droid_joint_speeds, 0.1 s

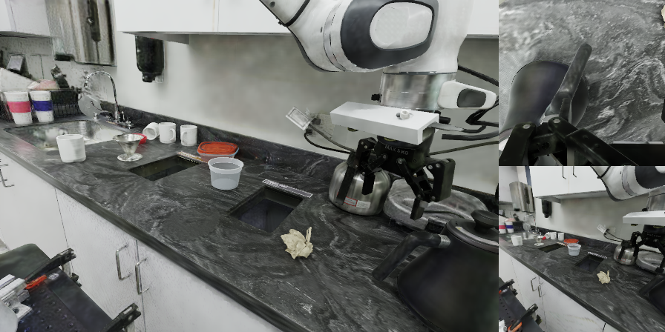R joints -33 20 -15 -101 7 128 -20, 468 -487 170, 7 -8 -99, 52 85 -3, 88. Camera 11 -469 369, 80 47 -36, 54 -84 8

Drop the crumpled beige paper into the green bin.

[0.00, -0.10, 0.12, -0.19, -0.03, 0.03, -0.59, 0.00]
